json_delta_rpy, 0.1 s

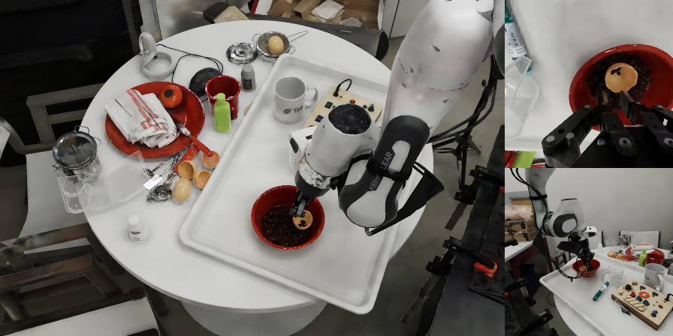R 530 103 78, 21 4 -98, -14 99 1, 19. Camera 321 713 1148, 26 -51 -82, -89 -45 -1

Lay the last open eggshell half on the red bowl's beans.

{"arm": {"position": {"x": 12.5, "y": -4.7, "z": 3.6}, "rotation": {"roll": -0.1, "pitch": -0.1, "yaw": -0.8}, "grip": 0.22}}
